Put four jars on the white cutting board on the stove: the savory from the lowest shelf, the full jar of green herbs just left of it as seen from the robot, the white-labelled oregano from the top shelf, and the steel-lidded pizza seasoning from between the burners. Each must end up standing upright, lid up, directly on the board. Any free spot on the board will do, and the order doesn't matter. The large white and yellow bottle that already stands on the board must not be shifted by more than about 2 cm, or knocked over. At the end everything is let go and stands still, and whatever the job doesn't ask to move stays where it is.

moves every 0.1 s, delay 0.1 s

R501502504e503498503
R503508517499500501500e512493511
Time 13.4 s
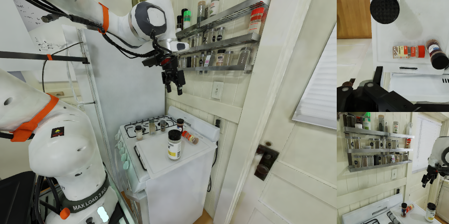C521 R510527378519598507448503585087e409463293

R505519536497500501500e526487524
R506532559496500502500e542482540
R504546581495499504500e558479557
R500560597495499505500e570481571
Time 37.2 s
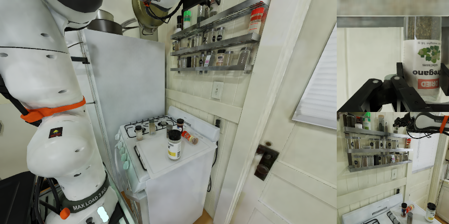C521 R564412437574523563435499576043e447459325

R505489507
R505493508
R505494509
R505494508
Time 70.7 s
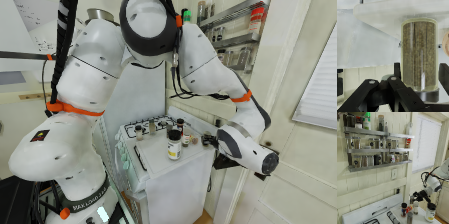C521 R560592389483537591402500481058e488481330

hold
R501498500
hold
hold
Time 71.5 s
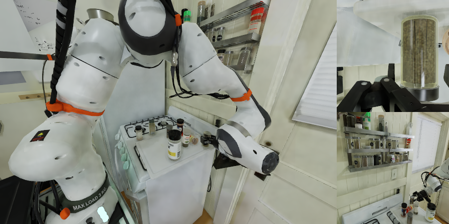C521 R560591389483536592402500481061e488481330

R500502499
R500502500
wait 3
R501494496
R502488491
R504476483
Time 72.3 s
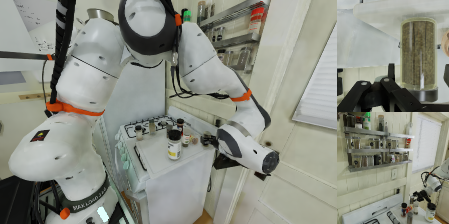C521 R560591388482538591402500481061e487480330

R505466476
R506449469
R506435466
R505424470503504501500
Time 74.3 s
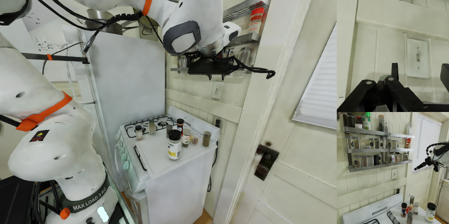C521 R560503388552562558425502566054e418459307

R491462531505526499500
R491465535507525495500
R492467537508524493500
R492473536508521492500
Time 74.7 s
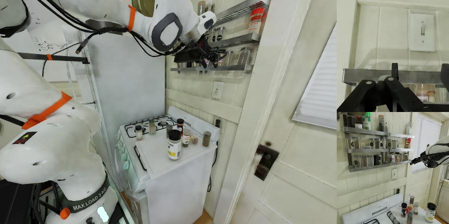C521 R555490400570555546444502583054e408462317

R493477534507519492500
R496480529506516493500
R497481529505514493500
R496481531505512493500
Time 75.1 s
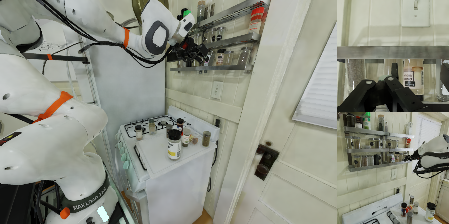C521 R550483412581544538457501590054e400467330

R495481534504511493500
R498485525503509496500
R498485526503507497500e497514528
R498485529502505498500e501510524
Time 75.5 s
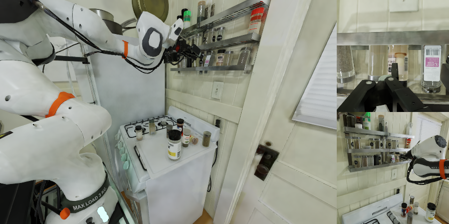C521 R546479422587536533464502593054e395473340

R497485534502503500500
R499487529502502501500
R503488526502503502500
R506489522501503502500
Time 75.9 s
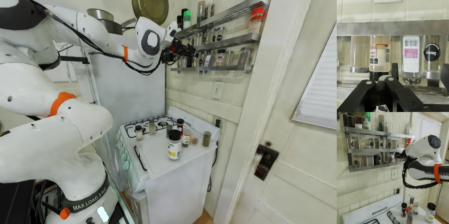C521 R542477432588533534464502593054e394476345

R508489520501503503500
R508490518501503503500
R508490515501503503500
R508491512501503503500
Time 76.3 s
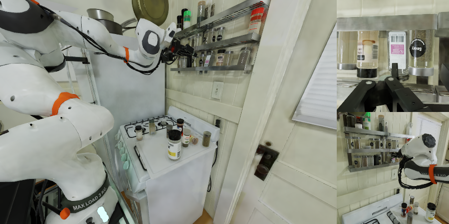C521 R542475438588532533464502593054e395477349

R508491510501503503500
R507491509501503503500
R507491509501503503500
R507491509501503503500
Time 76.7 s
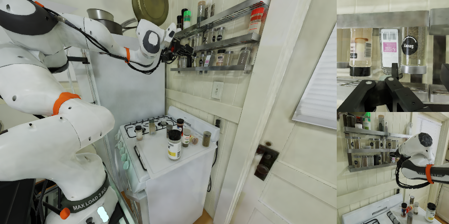C521 R542475442589533533464502593054e396478351

R508492506501503503500
R508493503501502503500
R508493500501502503500
R508493499501502503500
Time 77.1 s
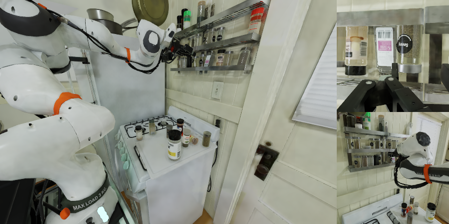C521 R542474443589533533464502593054e397478352

R508493499501502503500
R508493499501502503500
R507494500502502503500
R505496501
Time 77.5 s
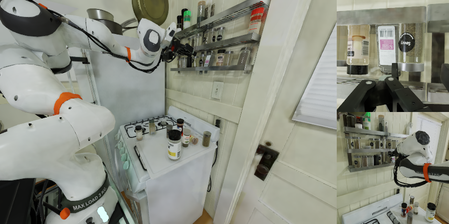C521 R543473443589533532466502594054e397478352

R502499502
R500501503
R499502502
R499502502
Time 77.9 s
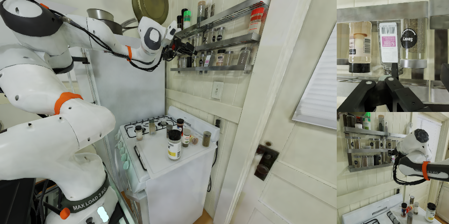C521 R544472443589534531467500594054e398478353

R500502501
hold
hold
hold
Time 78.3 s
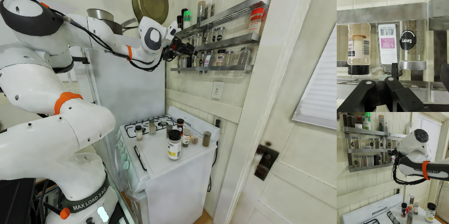C521 R544473443588535531467500594054e399478353

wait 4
R510507506
R520513510
R522512510
R527509509
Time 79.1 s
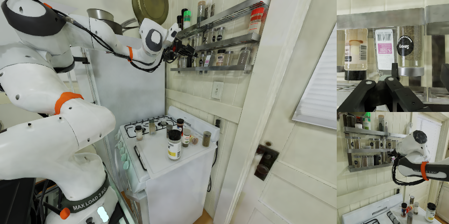C521 R545476445588536532466500594054e400477354

R527505509
R525504509
R522503508
R519501507
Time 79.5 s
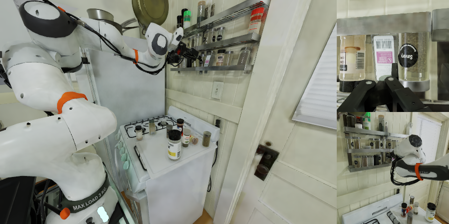C521 R553479447588536531467500594054e406477358

R516500506
R515499505
R514499504
R511499503
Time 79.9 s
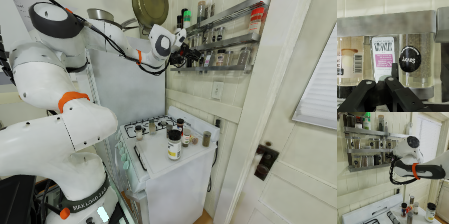C521 R556480448588536531467499594054e410477359

R511499503
R512499503
R511499502
R509499502
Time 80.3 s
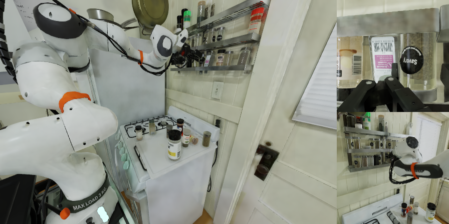C521 R558480448588536531467499594054e411477360

R506498501
R505498501
R504498501
R504499501
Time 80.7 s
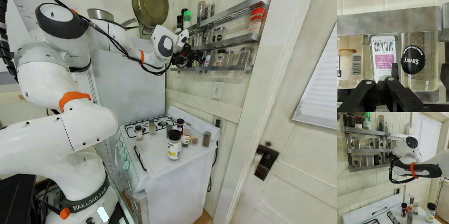C521 R559480449588536532467499594054e412477360

R504499501
R503500500
R502500500
hold
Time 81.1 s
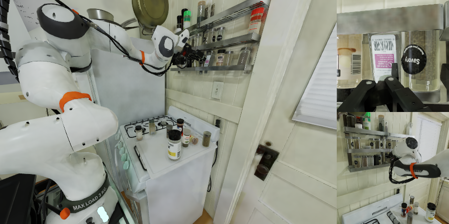C521 R560480449588535532466499594054e413477361

hold
hold
hold
R500500500500500500460
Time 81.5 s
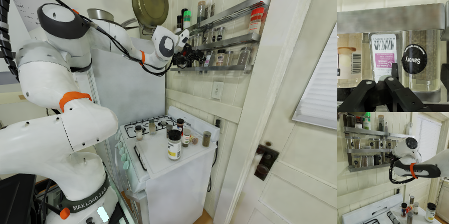C521 R560480449588535532466500594054e413477361

R500500500500500500460
R500500500500500500460
R500500500500500500460
R500500500500500500460
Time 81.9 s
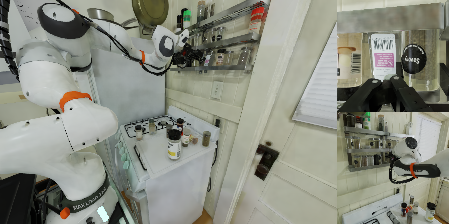C521 R560480449588535532466500594044e413477361

R500500500500500500460
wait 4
R500494500
R500488500
R500483500
R500480499
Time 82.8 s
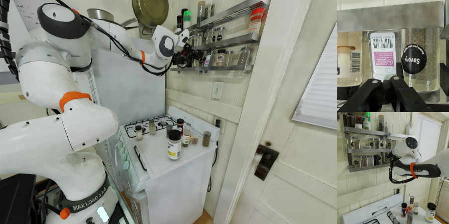C521 R560478449588534532466499594044e413477360

R499484499
R498489498
R498493498
R498495497
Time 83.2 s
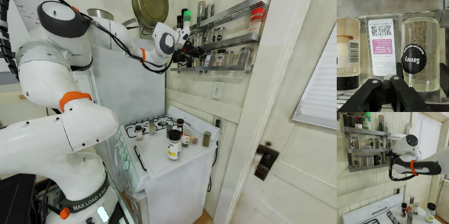C521 R560475450588534533465498594044e414476360

R498497496
R498497496
R499497496
R499497497
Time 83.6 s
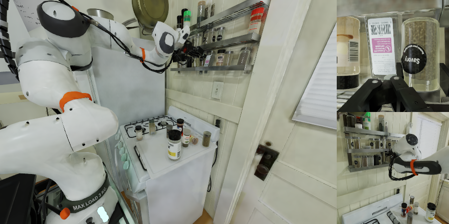C521 R560475449588534532466498594044e414476360

R498498498
R498500499
R498501499
hold
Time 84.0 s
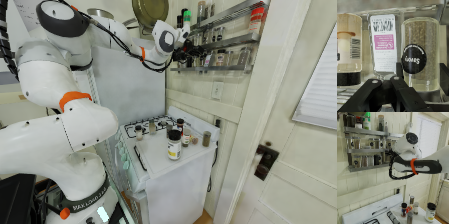C521 R560474449588535532466499594044e414476360

hold
hold
R500501499
R500502499
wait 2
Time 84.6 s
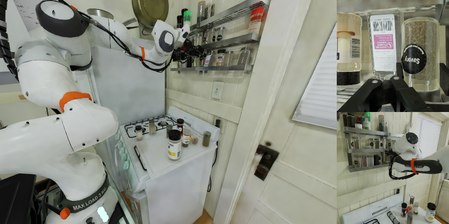C521 R560474449588535532466500594044e414476360

hold
hold
hold
hold
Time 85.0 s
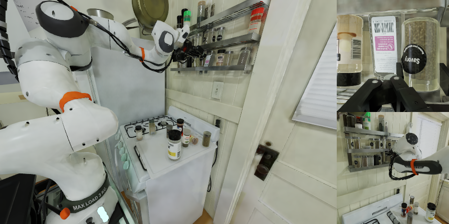C521 R560475449588535531466500594044e413476359

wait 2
R494499498
R488499496
R476500492
R467501489
R459502486
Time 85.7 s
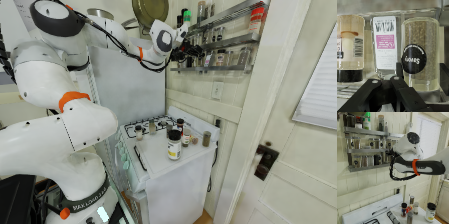C521 R556474447588534532466500594044e410476358

R455503483
R465503485
R478503474499501501490
R491504463
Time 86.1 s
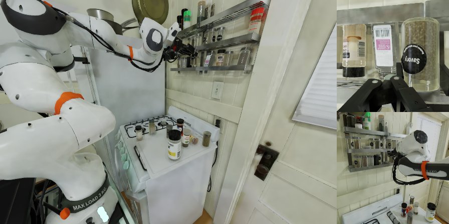C521 R543473443588534533465499594044e399476351

R499506465498501502490
R509510464497497505490
R517513466497493507490
R521515471497491508490
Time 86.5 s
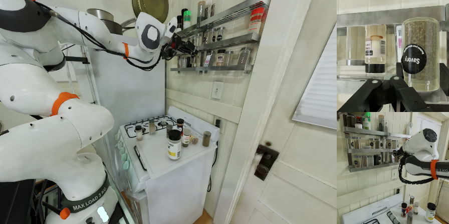C521 R544472430588536531467500594044e396474345

R525521473496487510490
R527524476496484512490
R525525481496484511490
R523529482495482512490
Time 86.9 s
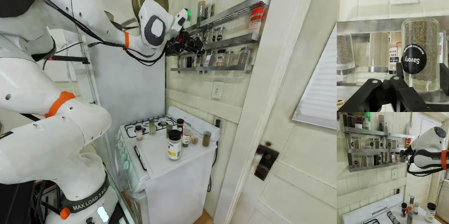C521 R551474417582544537459501591044e402467333

R521533482495481512490
R517532484494482511490
R513535484494481510490
R509538483493480508490
